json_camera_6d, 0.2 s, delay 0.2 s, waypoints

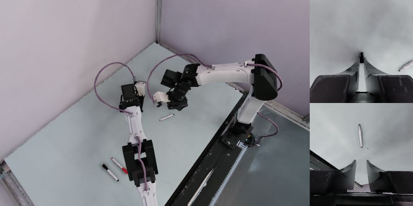R 113 16 850, -23 56 80, -32 -82 48, 35. L -90 21 934, 15 -13 98, 97 20 -12, 11. Camera 834, 0 -51 -86
{"right": {"position": [0.113, 0.016, 0.850], "rotation": [-0.921, 0.141, -0.364, -0.316, -0.817, 0.482], "gripper": 0.035}, "left": {"position": [-0.090, 0.021, 0.934], "rotation": [0.184, -0.971, -0.154, 0.972, 0.203, -0.118], "gripper": 0.011}}

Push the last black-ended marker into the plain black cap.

{"right": {"position": [0.113, 0.017, 0.850], "rotation": [-0.922, 0.148, -0.357, -0.318, -0.817, 0.482], "gripper": 0.035}, "left": {"position": [-0.091, 0.013, 0.919], "rotation": [0.181, -0.972, -0.150, 0.973, 0.199, -0.114], "gripper": 0.000}}
